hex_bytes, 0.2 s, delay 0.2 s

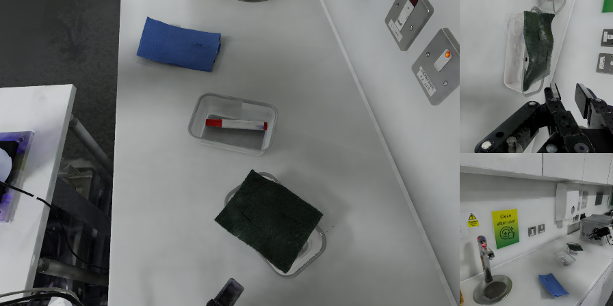R -1 404 9, 55 42 72, 26 -91 33, 25. Camera 555, 0 89 46, 100 0 0

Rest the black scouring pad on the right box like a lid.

7FE7FB801800800800B42
